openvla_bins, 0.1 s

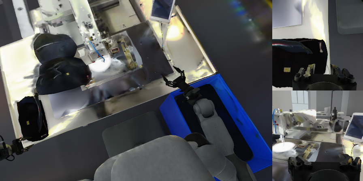R 194 -121 1054, -56 -69 46, 81 -57 13, 89. L -665 323 1095, 18 -3 98, 33 94 -3, 45. Camera 1187, 0 -24 -97

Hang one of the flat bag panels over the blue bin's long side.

128 128 128 128 128 128 255 129 129 130 126 130 129 127
